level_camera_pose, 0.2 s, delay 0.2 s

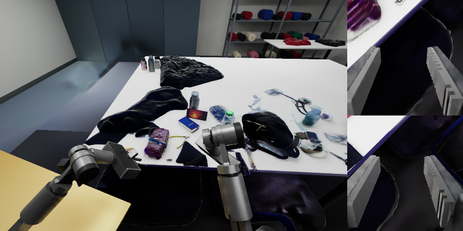R 213 560 395, 39 85 35, 65 1 -76, 32. L -148 602 421, 43 79 44, 66 6 -75, 34. Base. Camera 763, 0 61 79, 100 0 0
R553640349539585535565501424032 L463651355543579544566506425034 B500500500

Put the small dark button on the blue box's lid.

R553640349539585535565501424031 L463651355543579544566506425032 B517490500
